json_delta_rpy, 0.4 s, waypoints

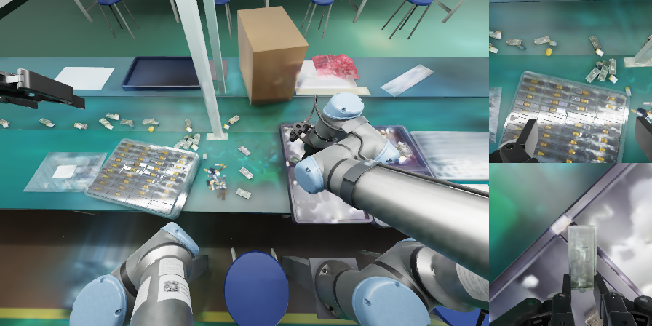R 416 -239 57, 0 -1 -100, 75 -66 0, 22. L 374 374 408, 48 2 -88, 1 -100 -2, 88. Camera 125 0 640, 45 1 -89, 1 -100 0

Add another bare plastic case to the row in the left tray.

{"right": {"position": {"x": -30.4, "y": -23.6, "z": -4.3}, "rotation": {"roll": 0.2, "pitch": -0.1, "yaw": -23.3}, "grip": 0.09}}
